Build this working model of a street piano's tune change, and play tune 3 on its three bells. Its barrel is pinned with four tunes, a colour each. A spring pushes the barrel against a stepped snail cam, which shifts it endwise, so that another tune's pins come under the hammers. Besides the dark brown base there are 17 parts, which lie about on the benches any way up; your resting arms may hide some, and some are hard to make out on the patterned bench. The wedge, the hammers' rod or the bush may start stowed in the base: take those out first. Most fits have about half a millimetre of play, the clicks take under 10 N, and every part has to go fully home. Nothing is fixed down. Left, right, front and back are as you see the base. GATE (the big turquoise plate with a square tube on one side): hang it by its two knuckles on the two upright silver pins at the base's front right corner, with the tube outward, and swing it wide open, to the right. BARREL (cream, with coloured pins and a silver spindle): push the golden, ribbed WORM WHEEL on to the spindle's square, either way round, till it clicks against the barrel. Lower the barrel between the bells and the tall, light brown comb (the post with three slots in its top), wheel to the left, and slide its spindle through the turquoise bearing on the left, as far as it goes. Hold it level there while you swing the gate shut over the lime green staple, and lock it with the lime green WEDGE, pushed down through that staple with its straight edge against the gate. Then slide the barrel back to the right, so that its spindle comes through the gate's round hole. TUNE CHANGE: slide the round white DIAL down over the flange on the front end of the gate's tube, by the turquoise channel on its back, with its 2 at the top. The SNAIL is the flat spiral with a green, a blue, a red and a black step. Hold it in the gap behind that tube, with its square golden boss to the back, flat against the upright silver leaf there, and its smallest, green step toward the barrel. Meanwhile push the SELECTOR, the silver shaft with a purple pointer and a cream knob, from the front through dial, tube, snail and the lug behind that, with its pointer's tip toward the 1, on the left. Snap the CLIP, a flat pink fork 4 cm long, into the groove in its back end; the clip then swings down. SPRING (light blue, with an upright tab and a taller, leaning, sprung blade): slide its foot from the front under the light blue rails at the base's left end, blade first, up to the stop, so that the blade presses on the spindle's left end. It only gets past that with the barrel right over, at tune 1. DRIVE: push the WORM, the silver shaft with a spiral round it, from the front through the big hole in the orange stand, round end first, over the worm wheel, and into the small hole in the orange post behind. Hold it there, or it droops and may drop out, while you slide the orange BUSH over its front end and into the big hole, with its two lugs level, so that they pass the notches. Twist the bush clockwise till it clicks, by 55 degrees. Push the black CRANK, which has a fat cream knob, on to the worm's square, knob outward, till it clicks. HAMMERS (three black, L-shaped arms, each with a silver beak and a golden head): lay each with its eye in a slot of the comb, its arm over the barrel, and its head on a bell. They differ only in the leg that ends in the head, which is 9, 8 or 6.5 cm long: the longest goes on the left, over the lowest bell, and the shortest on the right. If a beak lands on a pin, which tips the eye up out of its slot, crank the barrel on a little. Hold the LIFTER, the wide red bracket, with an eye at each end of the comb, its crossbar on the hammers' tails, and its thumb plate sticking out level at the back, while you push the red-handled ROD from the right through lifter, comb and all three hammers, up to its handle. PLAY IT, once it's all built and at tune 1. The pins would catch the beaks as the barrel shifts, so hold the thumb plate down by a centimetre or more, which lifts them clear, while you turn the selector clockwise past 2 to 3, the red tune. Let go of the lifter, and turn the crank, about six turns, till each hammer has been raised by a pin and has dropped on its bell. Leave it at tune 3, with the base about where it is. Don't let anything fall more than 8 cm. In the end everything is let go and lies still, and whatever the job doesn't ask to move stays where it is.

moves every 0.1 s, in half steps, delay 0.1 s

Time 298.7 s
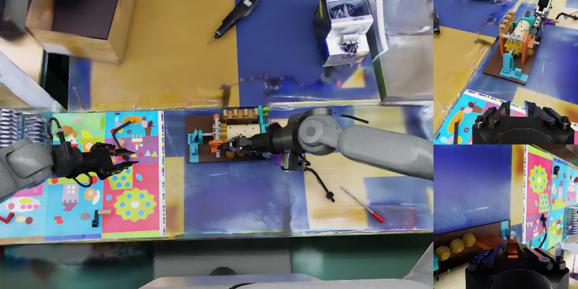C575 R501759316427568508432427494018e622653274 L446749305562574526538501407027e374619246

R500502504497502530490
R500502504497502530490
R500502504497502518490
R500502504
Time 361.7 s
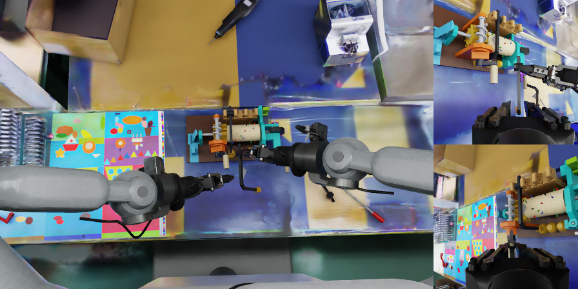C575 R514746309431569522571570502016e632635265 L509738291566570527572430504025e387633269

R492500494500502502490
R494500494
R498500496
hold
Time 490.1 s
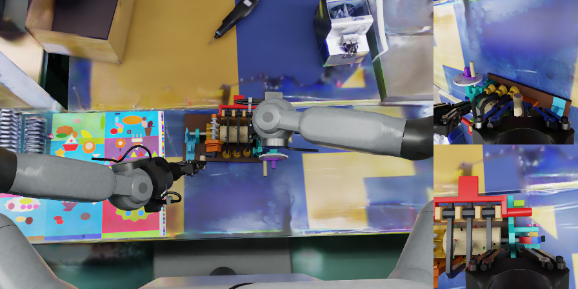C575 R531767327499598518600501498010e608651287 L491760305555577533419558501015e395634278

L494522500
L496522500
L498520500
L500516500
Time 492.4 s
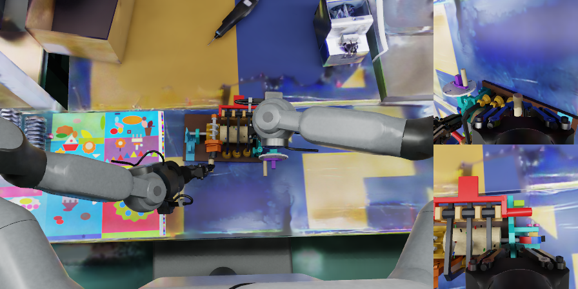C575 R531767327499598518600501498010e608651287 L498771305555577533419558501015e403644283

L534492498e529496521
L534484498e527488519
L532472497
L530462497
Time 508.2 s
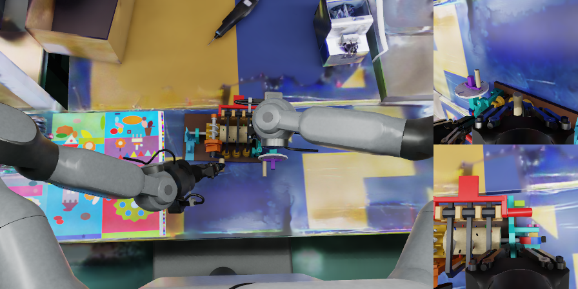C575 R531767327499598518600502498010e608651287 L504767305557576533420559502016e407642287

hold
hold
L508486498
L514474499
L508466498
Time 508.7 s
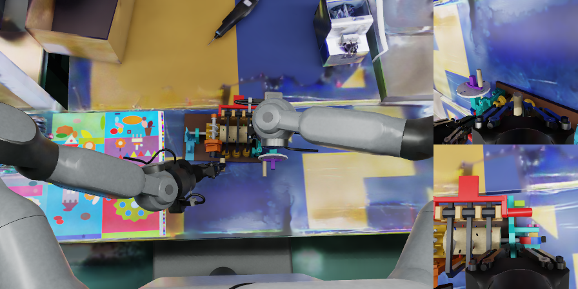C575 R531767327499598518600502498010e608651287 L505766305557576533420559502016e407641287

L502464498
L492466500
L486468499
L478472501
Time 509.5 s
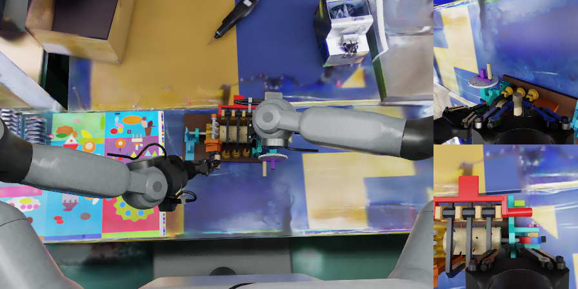C575 R531767327499598518600502498010e608651287 L500755304557575532420560502016e401632282

L462506504
L462516504
L462522504
L464530504
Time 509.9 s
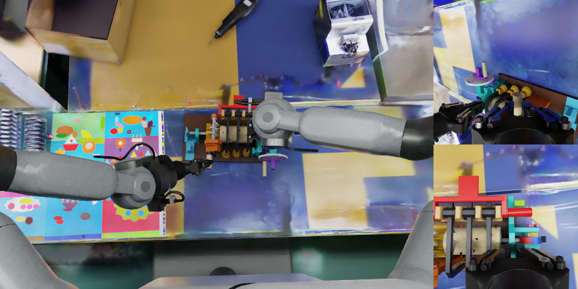C575 R531767327499598518600502498010e608651287 L495755304559575532421561503016e396632278

L464538504
L468548505498496506490
L466560506498496508490
L472572507498496508490
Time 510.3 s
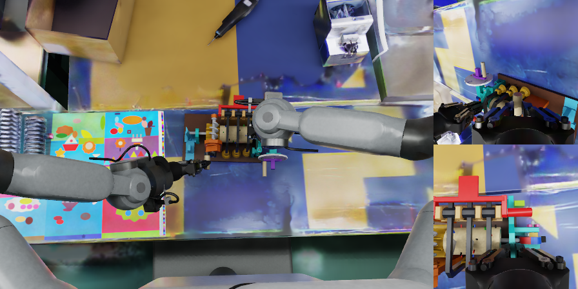C575 R531767327499598518600502498010e608651287 L494756304560573532422562504015e395633277

L486580505498496508490
L514550503
L518528503
L524522501
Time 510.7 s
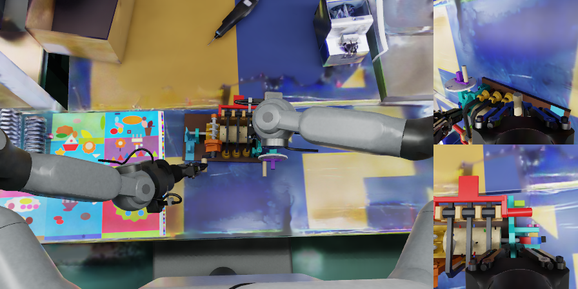C575 R531767327499598518600502498010e608651287 L492768305557576532420559502015e398640280

L526518501
L516512501
L514506501
L516504499
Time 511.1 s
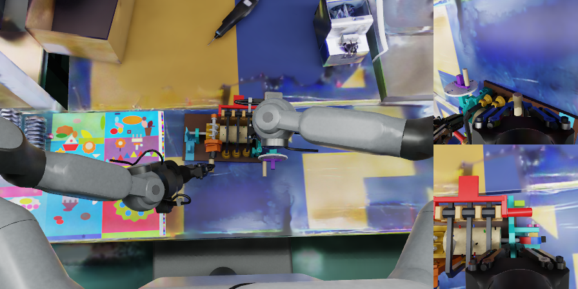C575 R531767327499598518600502498010e608651287 L497771305557576532420560502015e402643283

L516502499e523500515
L508502498e517496513
L510498498
L516492499
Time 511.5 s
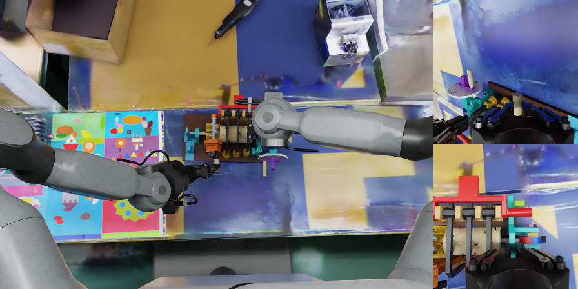C575 R531767327499598518600502498010e608651287 L501770305557575533420560502015e406644285

L514492499
L504498498
hold
hold
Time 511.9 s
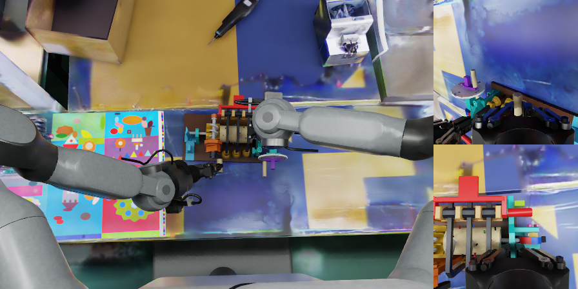C575 R531767327499598518600502498010e608651287 L503769305557576533420559502015e407643286

L506494498
L514488499
L516480499
L512478499
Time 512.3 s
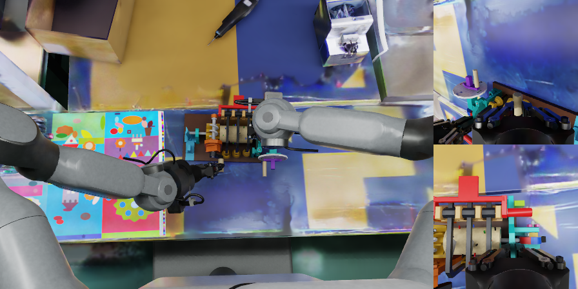C575 R531767327499598518600502498010e608651287 L504768305556576533419559502015e407643287

L506486498
L502496500
L500500500
hold
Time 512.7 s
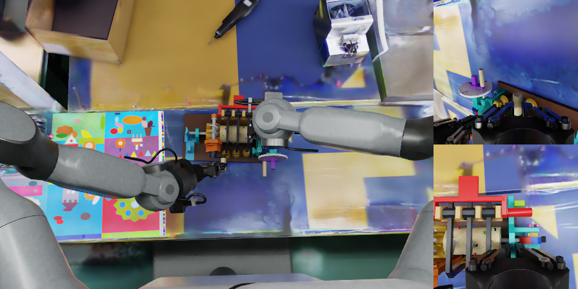C575 R531767327499598518600502498010e608651287 L506766304557576532420559502015e408641287

L502486500
L504474498
L500470500
L494470500
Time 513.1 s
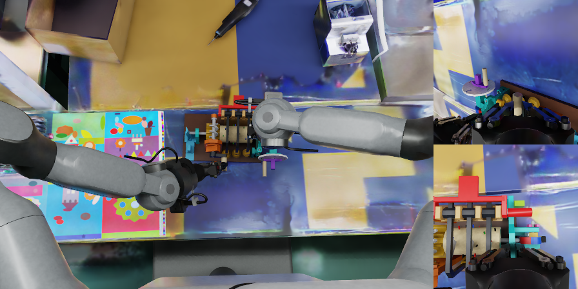C575 R531767327499598518600502498010e608651287 L506763304556576532419559502015e407639287

L488470501
L482474501
L486486501
L494496502e488500491
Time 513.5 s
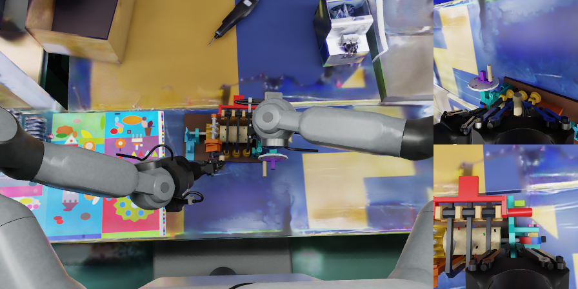C575 R531767327499598518600502498010e608651287 L504757304557576532420559502016e404635285

Le490504494
hold
hold
hold
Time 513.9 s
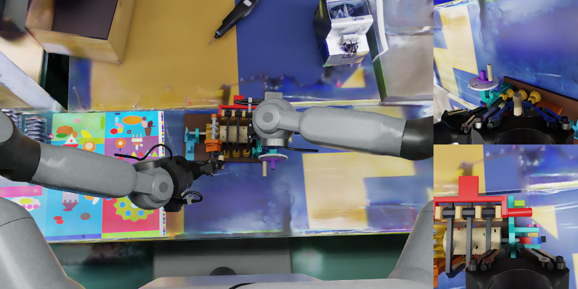C575 R531767327499598518600502498010e608651287 L504757304557576532420559502016e403635284

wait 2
L486492501
L474484501
L466488500
L464496500
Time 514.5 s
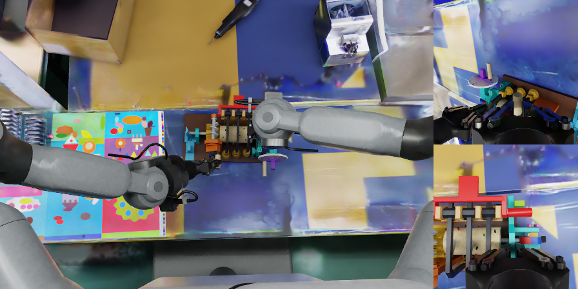C575 R531767327499598518600502498010e608651287 L501755304557576532420560502016e400633282

L462504502
L462512502
L464522502
L464528502e485512485
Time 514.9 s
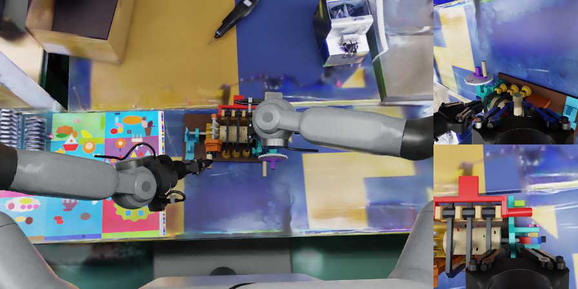C575 R531767327499598518600502498010e608651287 L495755305558575532420560503015e396631278

L468536503e488520491
L472544503
L488542501
L496538502
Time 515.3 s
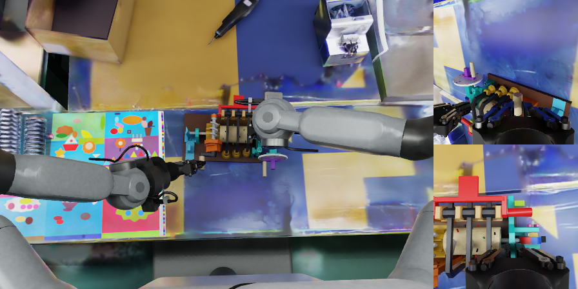C575 R531767327499598518600502498010e608651287 L490761305557576532420560502015e395635277

L506536500
L512534501
L508520500
L510514500
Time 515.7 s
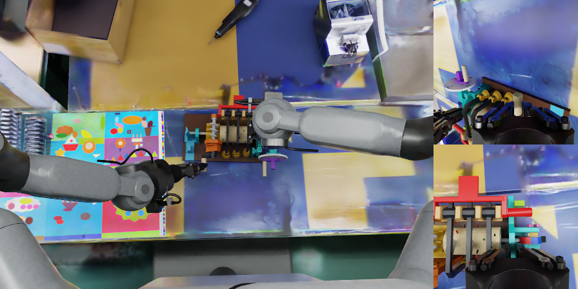C575 R531767327499598518600502498010e608651287 L492768305557576532420560502015e397640280

L514516501
L516516501
L508510500e519502515
L506506500e517498515
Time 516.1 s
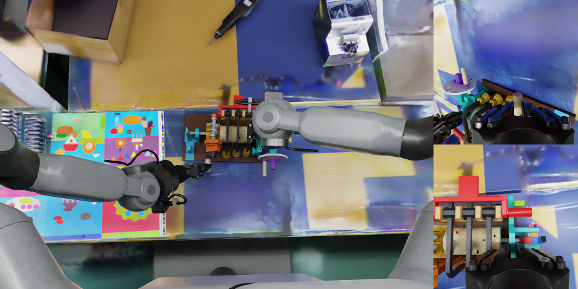C575 R531767327499598518600502498010e608651287 L495770305557575532420560502015e400643281

L506504500
L508504500
L508504500
L508502500
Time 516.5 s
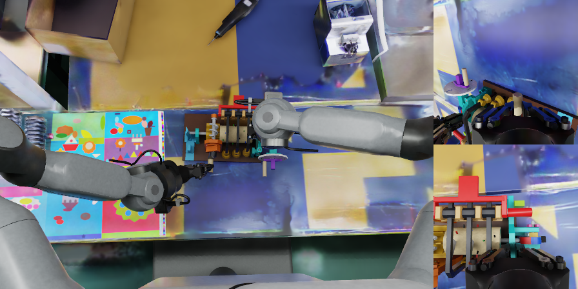C575 R531767327499598518600502498010e608651287 L497770305557576532420559502015e403643283

L508502498
L508502498
L506502500
hold
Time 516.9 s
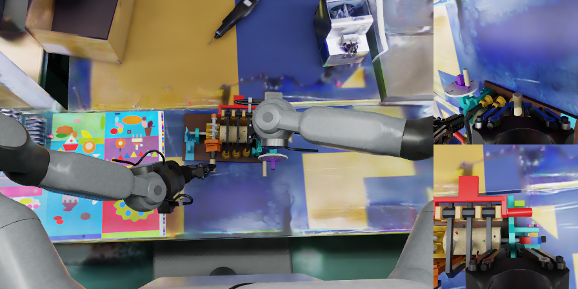C575 R531767327499598518600502498010e608651287 L498771305557576533420559502015e404643284

hold
hold
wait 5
R500500500 L498502500500500500518
R498502498 L498502500500500500518
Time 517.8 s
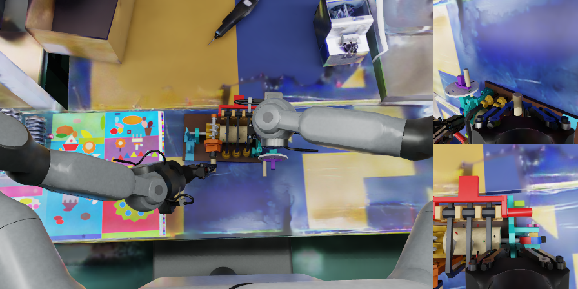C575 R531767327499598518600502498010e608651287 L498771305557576532420559502016e404643284

R498502498498500500517 L498500500500500500514
R498500500498500502517
R498500500500500502513
R490500496
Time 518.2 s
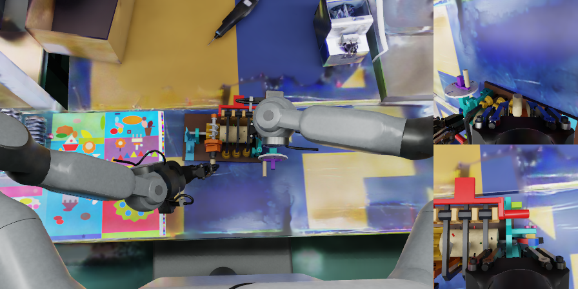C575 R533767328500598518600501498023e608651287 L498771304557576532420559502031e404644284

R488500493
R490500494
R494500496
R496482494 L490486494
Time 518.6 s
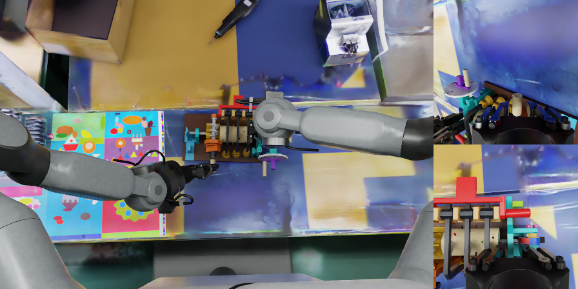C575 R532767327499598518600502498025e608651287 L498771305557576532420559502031e403643284

R498464492 L480474489
R510446496 L471468485
R524440497 L463466482
R542442498 L451468484
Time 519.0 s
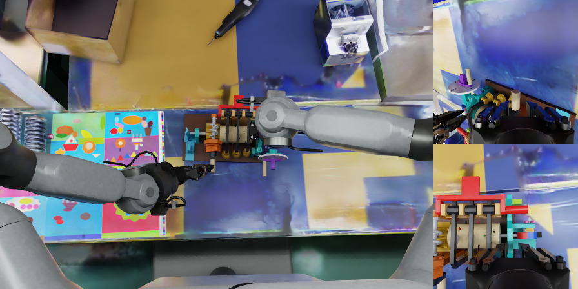C575 R533760325498599517600502499025e611648286 L493766303557576533420559502031e399638281

R554446498e554480458 L445470485
R542464502e540492468 L462482490
R536468502 L466484490
R536464498 L464480490
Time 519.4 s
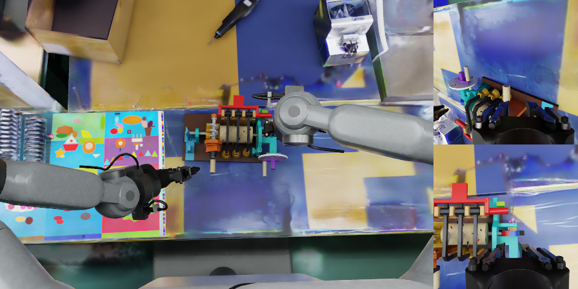C575 R541752324498598517600502499025e619644279 L484761300557576532420560502031e392632274

R538464502 L460482492
R524476503 L478488495
R512488503 L482492495
R502494502 L480490495
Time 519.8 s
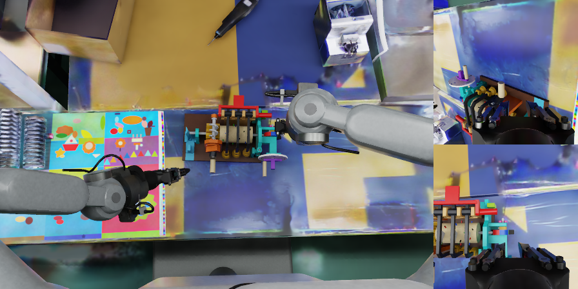C575 R546747323498598517600502498025e624641275 L478758299557576532420559502032e387627269

R502496502 L480490497
R500496502 L484492497
R500496502 L488494497
R500496502 L490496498
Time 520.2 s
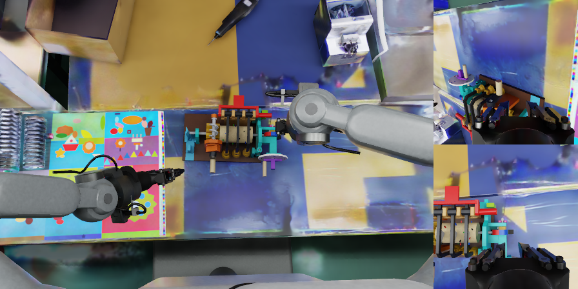C575 R546747323498598518600502498025e624641275 L474756298557576532420560502031e385625266

Re502510496 L492496498
Re502512496 L492496498
L490496498
L492496498
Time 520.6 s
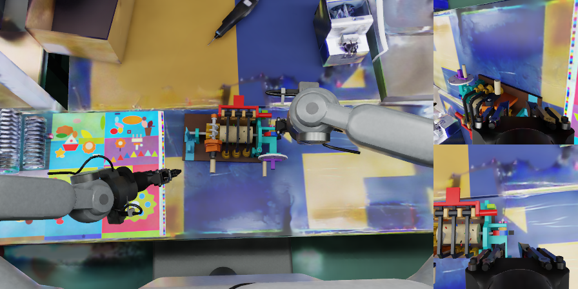C575 R546746324498598518600502498025e624642274 L472755297557576532420560502031e383624264

L496498498
hold
hold
hold
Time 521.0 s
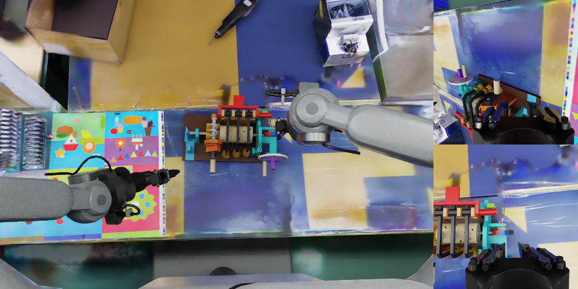C575 R546746323498598518600502498025e625642274 L471755297557576532420559502031e383623263

hold
hold
hold
hold
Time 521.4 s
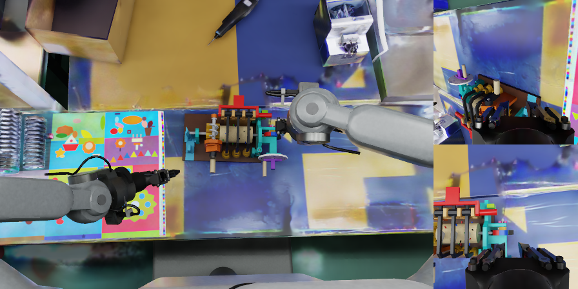C575 R546746324498598518600502498025e625642274 L471755297557576532420559502032e383623263

hold
hold
hold
hold
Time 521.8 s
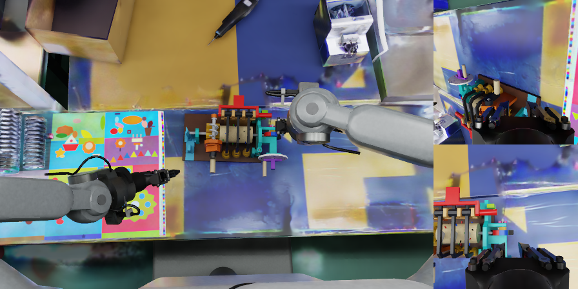C575 R546746324498598518600502498025e625642274 L471755297557576532420559502032e383623263

hold
hold
hold
hold
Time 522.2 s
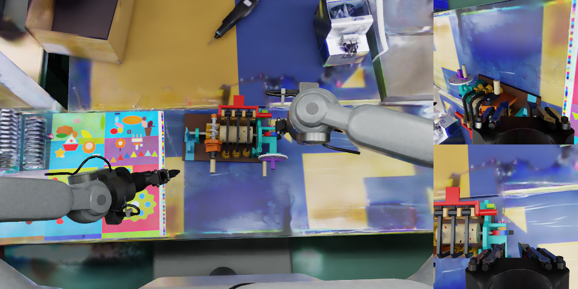C575 R546746324498598518600502498025e625642274 L471755297557576532420559502032e383623263

done
